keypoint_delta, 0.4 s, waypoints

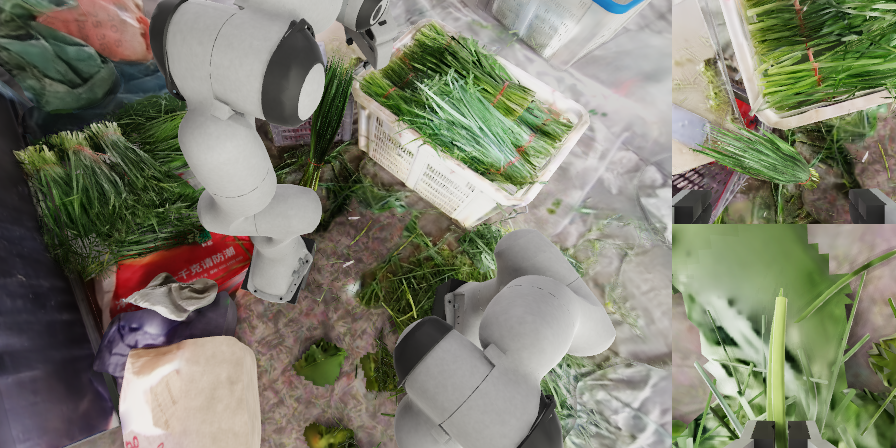R 320 1058 -178, 11 98 19, -86 -1 51, 7. L 68 647 744, -9 99 8, 52 12 -85, 78. Camera 1160, 1 94 35, 100 -1 0

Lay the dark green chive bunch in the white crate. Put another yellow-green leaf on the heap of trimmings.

R499509499509500492488500505 L464503517553486494489516433
